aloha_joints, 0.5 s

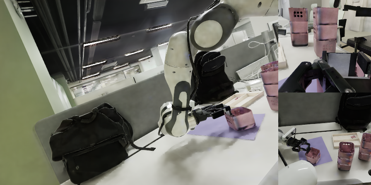R joints 41 62 -14 -85 -34 70 -29, 450 33 125, -39 -92 0, -92 39 0, 53. Camera -83 600 399, 95 -30 -7, -31 -88 -36
[0.714, 1.089, -0.252, -1.485, -0.585, 1.224, -0.513, 0.64]

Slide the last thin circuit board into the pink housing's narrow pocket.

[0.703, 1.159, -0.247, -1.414, -0.559, 1.211, -0.504, 0.16]
